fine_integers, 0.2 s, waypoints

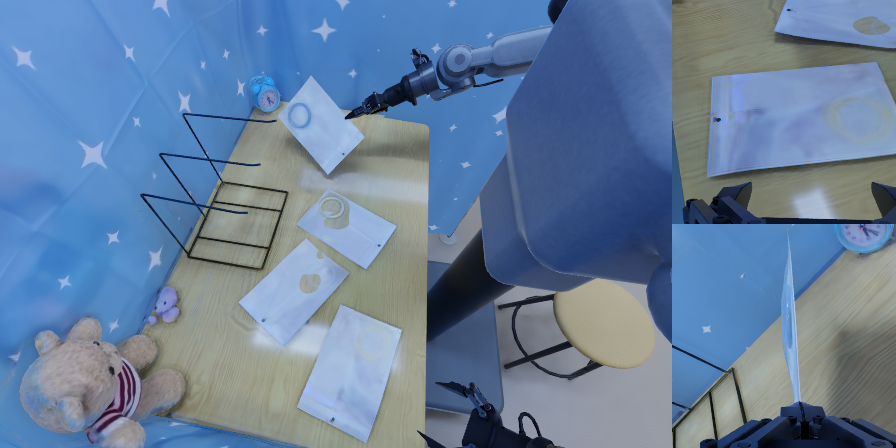R 370 -379 159, 85 13 -51, -29 -69 -66, 2. L 117 300 103, 65 -26 -71, -37 -93 0, 89. Camera 289 319 764, 8 -49 -87, -99 -16 0
36971,-37884,15942,-22183,8363,-11761,201,11680,30020,10259,27272,-5222,11190,8940

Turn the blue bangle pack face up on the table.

44012,-38226,12112,-18250,11170,-10041,0,11680,30020,10259,27269,-5216,11192,8940
